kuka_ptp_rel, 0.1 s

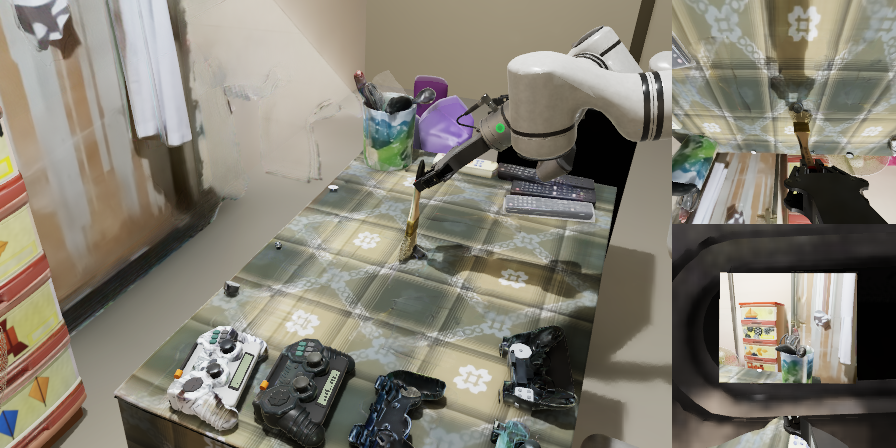R joints -9 121 -57 -103 -103 -59 117, 433 -318 145, 92 27 -27, 28 -96 0, 66. L joints -72 -88 134 113 145 99 -101, 440 83 157, 71 0 -71, -3 100 -3, 19. Camera 146 961 634, 39 -76 -52, -89 -46 0

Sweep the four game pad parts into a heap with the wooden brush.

L: PTP_REL {A1 -0.03, A2 0.01, A3 -0.04, A4 0.00, A5 -0.04, A6 0.07, A7 -0.01}
L: GRIP(0.0)
